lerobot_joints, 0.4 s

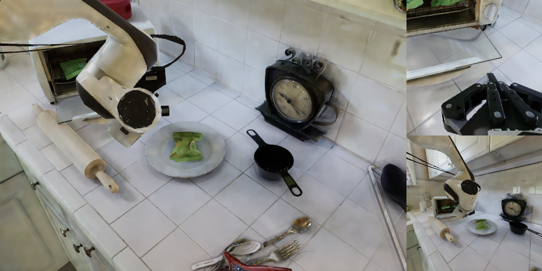R joints -1 21 -5 -125 96 141 47, 636 28 59, 54 56 -63, 71 -71 -1, 0. Camera 124 -555 659, 59 45 -67, 60 -80 0
{"j1.pos": -1.4, "j2.pos": 21.3, "j3.pos": -4.8, "j4.pos": -124.8, "j5.pos": 96.1, "j6.pos": 141.3, "j7.pos": 47.0, "grip.pos": 0}

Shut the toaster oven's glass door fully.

{"j1.pos": -0.2, "j2.pos": 25.1, "j3.pos": -3.7, "j4.pos": -121.3, "j5.pos": 100.7, "j6.pos": 142.7, "j7.pos": 44.5, "grip.pos": 0}
